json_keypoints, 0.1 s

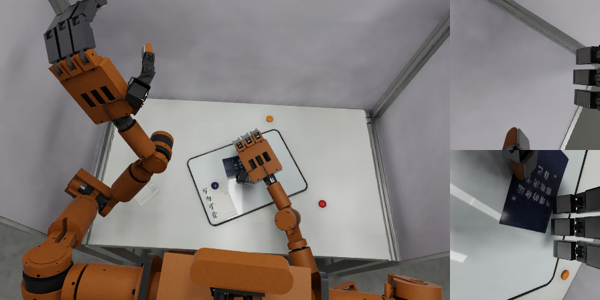R 501 -26 25, 2 -6 -100, -94 33 -4, 57, tips -133 -47 136, -157 -114 133, -135 -143 131, -112 -169 118. L 521 296 638, 90 -24 -37, 32 93 18, 100, tips -132 47 138, -192 158 118, -169 189 118, -140 213 106. Camera 1 30 1214, 42 2 -91, 10 -99 2
{"right": {"points": [498.7, -19.1, 145.1, 537.2, -38.8, 26.7, 464.3, -13.3, 23.9], "thumb": [-132.9, -47.4, 136.1], "index": [-157.1, -113.8, 132.7], "middle": [-134.6, -142.9, 130.6], "ring": [-111.7, -169.1, 118.0]}, "left": {"points": [413.3, 324.9, 682.3, 540.5, 351.9, 649.2, 501.8, 240.5, 627.3], "thumb": [-131.9, 47.2, 138.2], "index": [-191.9, 157.7, 117.6], "middle": [-168.5, 188.9, 117.9], "ring": [-139.9, 212.7, 106.3]}}

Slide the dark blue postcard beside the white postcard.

{"right": {"points": [498.6, -18.9, 142.9, 536.8, -38.7, 24.6, 464.7, -13.4, 21.8], "thumb": [-132.9, -47.2, 136.2], "index": [-157.5, -114.1, 132.7], "middle": [-135.4, -143.5, 130.5], "ring": [-112.4, -169.7, 117.9]}, "left": {"points": [413.2, 325.0, 682.3, 540.2, 351.6, 649.1, 501.9, 241.0, 627.4], "thumb": [-132.0, 48.1, 137.6], "index": [-192.3, 157.9, 117.2], "middle": [-168.6, 189.0, 117.8], "ring": [-139.4, 212.3, 106.6]}}
